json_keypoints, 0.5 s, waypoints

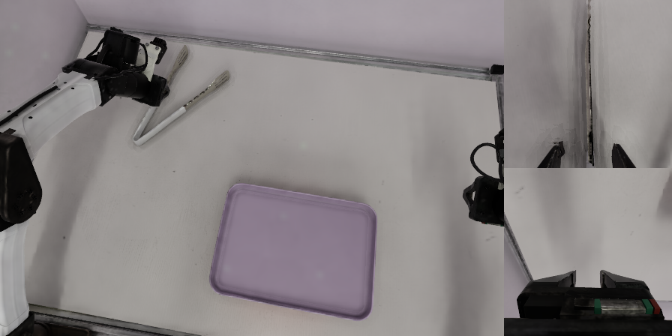R 359 -364 182, 43 0 -90, -1 100 -1, 26. L 586 297 34, 51 -14 -85, -27 -96 -1, 35. Camera 131 -14 758, 36 7 -93, 15 -99 -1
{"right": {"points": [307.1, -363.7, 290.5, 358.7, -387.1, 182.3, 358.4, -341.3, 181.9]}, "left": {"points": [524.9, 314.2, 135.6, 578.5, 270.8, 33.6, 593.6, 324.1, 33.9]}}

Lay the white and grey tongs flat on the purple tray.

{"right": {"points": [306.9, -363.7, 290.4, 358.4, -387.2, 182.1, 358.1, -341.3, 181.7]}, "left": {"points": [519.0, 314.6, 118.3, 568.9, 272.2, 13.9, 583.7, 326.5, 14.1]}}
